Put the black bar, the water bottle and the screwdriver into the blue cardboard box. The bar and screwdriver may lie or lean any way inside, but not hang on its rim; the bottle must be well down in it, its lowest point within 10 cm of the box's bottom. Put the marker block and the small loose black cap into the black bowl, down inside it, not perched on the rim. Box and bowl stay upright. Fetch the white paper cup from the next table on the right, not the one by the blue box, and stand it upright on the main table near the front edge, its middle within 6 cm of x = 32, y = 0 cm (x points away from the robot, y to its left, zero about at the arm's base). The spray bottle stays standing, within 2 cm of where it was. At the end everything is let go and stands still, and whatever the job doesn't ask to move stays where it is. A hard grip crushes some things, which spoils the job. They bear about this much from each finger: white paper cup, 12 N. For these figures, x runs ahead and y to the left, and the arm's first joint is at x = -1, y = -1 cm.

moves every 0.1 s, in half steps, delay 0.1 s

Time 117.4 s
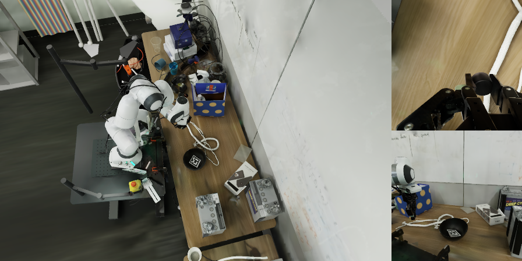C563 R477970499499600497578503563023e434807466

R529480429503530495490
R533480420503534495490
R530482436503528495490
R532482433503528495490
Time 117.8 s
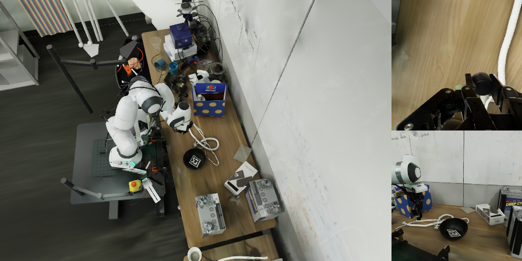C563 R480969487498600497586503551023e434805461

R534482429503530495490
R535482419503534495490
R534486434503526495490
R534486429503526495490
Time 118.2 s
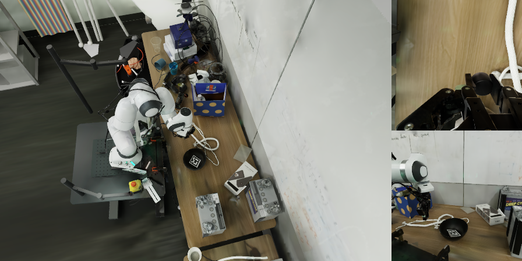C563 R482967476498600498593503538023e434803455

R534488425501528494490
R536488417501532494490
R533490431501526494490
R534492429501526494490
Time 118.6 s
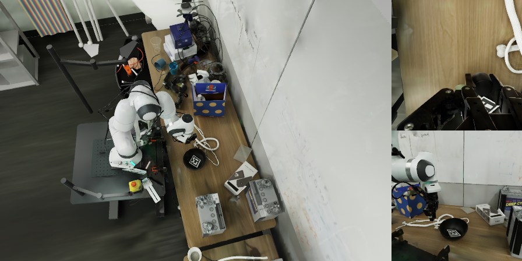C563 R485966465497600499597503524023e434802450

R535494423501528494490
R537496413501530494490
R535498428501524494490
R534502425500524496490
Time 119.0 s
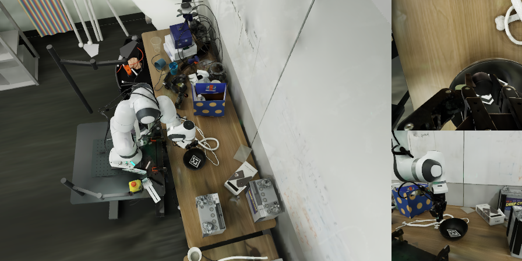C563 R487966453497600500600503510023e435802445

R533508422499526495490
R536514414499530495490
R534514429499524495490
R535532428499522495490
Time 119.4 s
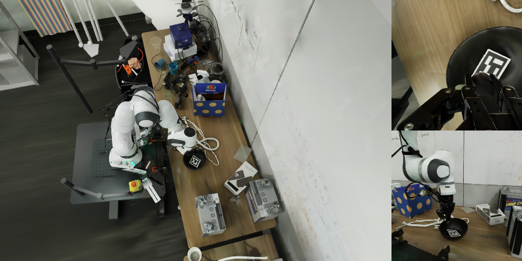C563 R488966442498600501600502496023e436802441

R537550429499522495490
R538558434498522496490
R539574453498516496490
R539578472498510496490
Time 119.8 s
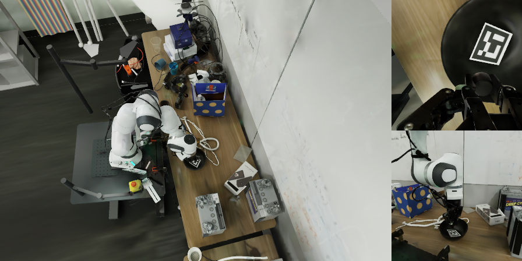C563 R489971431498600500599502483023e441805437

R538578487500506496490
R536568493
R535560495
R535552492
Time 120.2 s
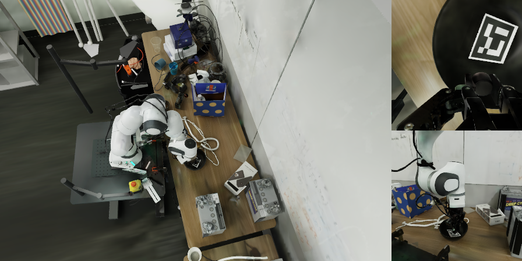C563 R489978430498600500598502481023e448811435

R534546494
R533542496
R533538496
R533536496
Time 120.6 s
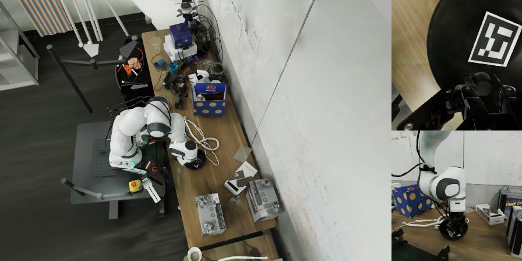C563 R490983429498600501598502481023e452815434

R531536495
R530534496
R528528495499500495514
R528524495499500495511
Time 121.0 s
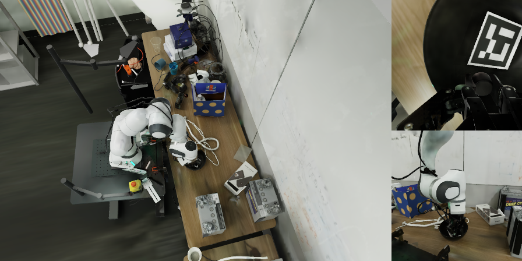C563 R490985429498600501598502481023e454817434

R528518495499500495511
R530516496
R528516495
R528516495
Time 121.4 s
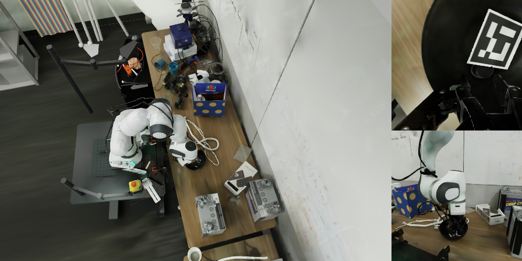C563 R490986429498600500598502481034e454818434

R523516497
R515512497
R508508498
R503502499
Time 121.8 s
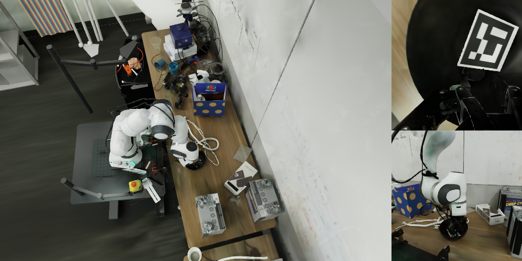C563 R493988429500600500598500481034e456820434

hold
R498496499
R498496499
R498496499
R498496499
R498496499
R498496499
R497496501
R497496501
R499496502
R499496502
R497496501
R497496501
R497496501
R497496501
R497498501
R495498501
R495500501
